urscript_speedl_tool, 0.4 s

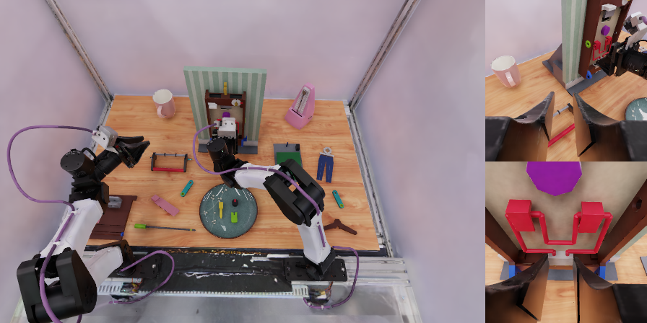R -39 791 571, 4 19 98, 100 -2 -4, 29. L -295 660 456, 61 -4 79, 79 0 -61, 24. Camera 917, 2 86 50, 100 -2 0

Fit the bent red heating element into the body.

speedl(in_tool([0.000, 0.002, 0.018, 0.02, 0.24, 0.01]), a=5) # right
rq_move(255) # right
speedl(in_tool([0.000, 0.000, 0.000, 0.00, 0.00, 0.00]), a=5) # left
rq_move(184) # left
